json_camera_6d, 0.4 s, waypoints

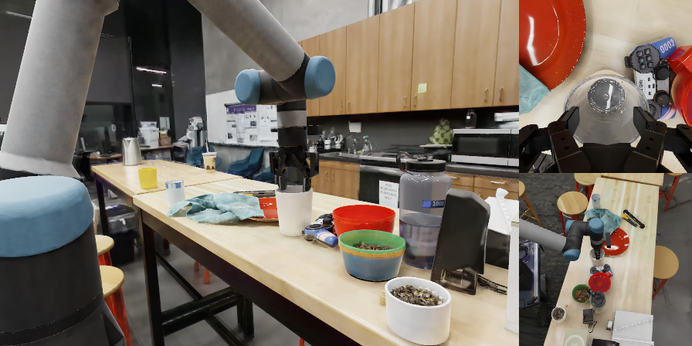R 91 36 824, 5 99 15, 79 6 -61, 63. Camera 291, -5 -99 -15
{"arm": {"position": [0.091, 0.036, 0.824], "rotation": [0.615, -0.150, 0.774, 0.787, 0.056, -0.615], "gripper": 0.063}}

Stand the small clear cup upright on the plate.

{"arm": {"position": [0.089, 0.009, 0.820], "rotation": [0.615, -0.152, 0.774, 0.787, 0.055, -0.615], "gripper": 0.063}}
